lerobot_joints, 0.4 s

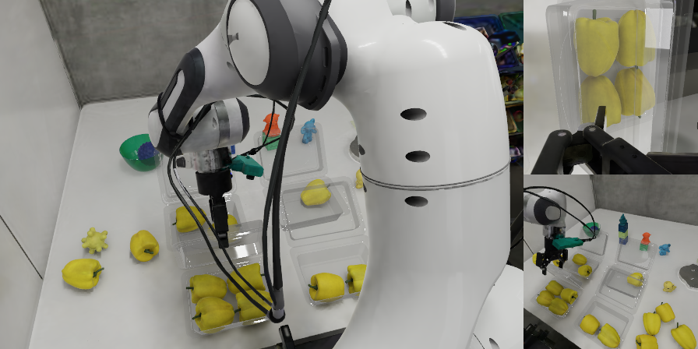R joints 12 26 4 -118 8 117 -76, 431 160 193, -48 2 -88, -88 4 48, 85. Camera -112 214 860, 73 -19 -66, -26 -97 0
{"j1.pos": 12.3, "j2.pos": 26.4, "j3.pos": 4.0, "j4.pos": -118.5, "j5.pos": 8.2, "j6.pos": 117.2, "j7.pos": -75.7, "grip.pos": 97}

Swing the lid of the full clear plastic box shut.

{"j1.pos": 14.7, "j2.pos": 14.0, "j3.pos": 5.5, "j4.pos": -139.6, "j5.pos": 9.4, "j6.pos": 134.2, "j7.pos": -74.3, "grip.pos": 98}
